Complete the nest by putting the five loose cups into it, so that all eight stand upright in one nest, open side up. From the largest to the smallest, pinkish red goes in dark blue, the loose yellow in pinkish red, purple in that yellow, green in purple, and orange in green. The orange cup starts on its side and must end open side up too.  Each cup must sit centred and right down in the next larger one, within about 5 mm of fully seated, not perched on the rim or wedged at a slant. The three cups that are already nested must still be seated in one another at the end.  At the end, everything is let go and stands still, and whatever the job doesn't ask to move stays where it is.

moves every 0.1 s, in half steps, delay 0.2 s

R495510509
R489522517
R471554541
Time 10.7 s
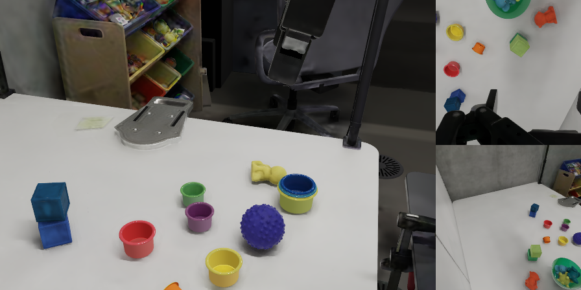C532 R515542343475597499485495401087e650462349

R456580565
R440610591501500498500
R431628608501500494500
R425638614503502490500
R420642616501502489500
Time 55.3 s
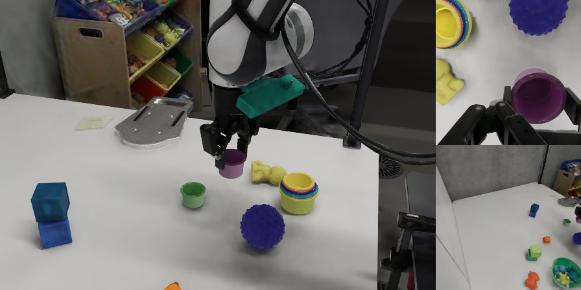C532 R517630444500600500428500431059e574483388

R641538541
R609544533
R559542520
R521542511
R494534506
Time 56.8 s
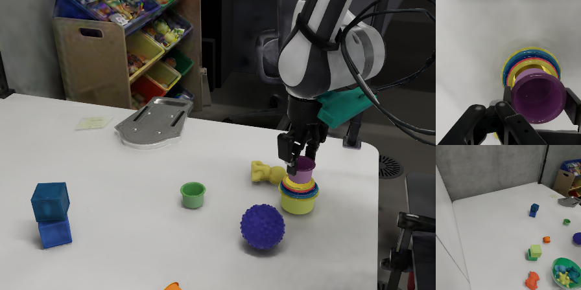C532 R545641452500600500428500430059e582483398

hold
hold
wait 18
R500502496
R500506496
R499510497
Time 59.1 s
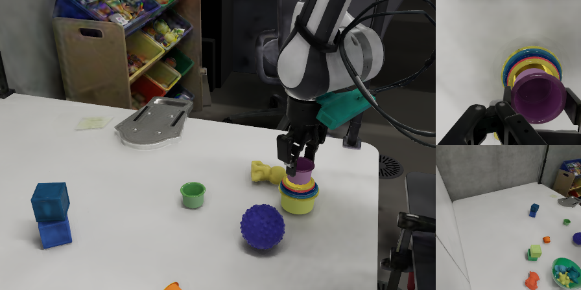C532 R545642452500600500428500430059e582484398

R499514497
R498518499
R497524501
R497524501
R498528504
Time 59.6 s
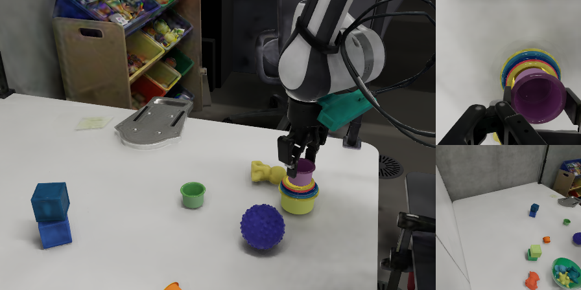C532 R546642452500600500428500430059e582484398

R498534504
R499532506
R499534506
R499538506
R499538506
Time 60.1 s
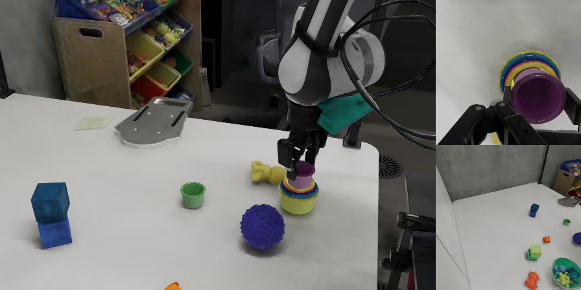C532 R546643451500600500429500430059e581484399

R499538506
R499538506
R499538506
R499538506
R500538504
R500538504
R500538504
R500538504
R499518506
R499500506
R499500506
R500500504
R500500504
R500502504
R500502504
R500502504
R500502504
R500502504
R500502504
R503502504
R501502503
hold
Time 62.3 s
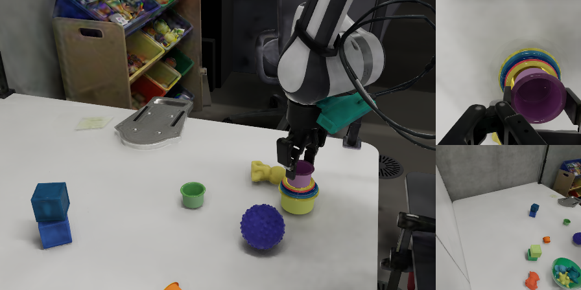C532 R545643452500600500428500430059e581484399

hold
R500504500
R500504500
R500504500
R500504500
R500504500
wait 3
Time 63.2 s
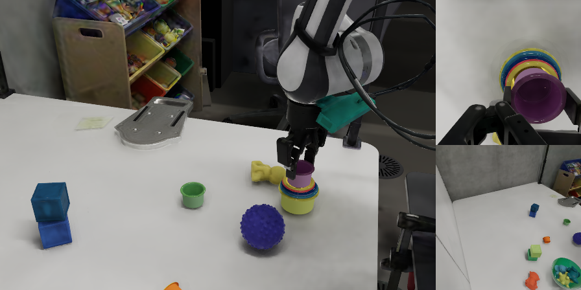C532 R545643452500600499428500430059e581485399

hold
R501502503
R501506503
R499510502
R499512502
R499516502
R499518502
R498520504
